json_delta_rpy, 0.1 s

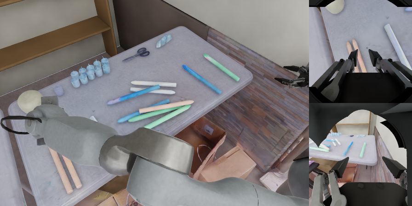R 416 -336 145, 93 25 -27, 26 -97 -2, 98. L 665 587 100, 45 0 -89, -29 -94 -15, 35. Camera 125 513 834, 52 -33 -79, -54 -84 -1

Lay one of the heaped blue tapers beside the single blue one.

{"left": {"position": {"x": 18.5, "y": -40.4, "z": 4.3}, "rotation": {"roll": 3.4, "pitch": 0.7, "yaw": -8.7}, "grip": 0.36}}
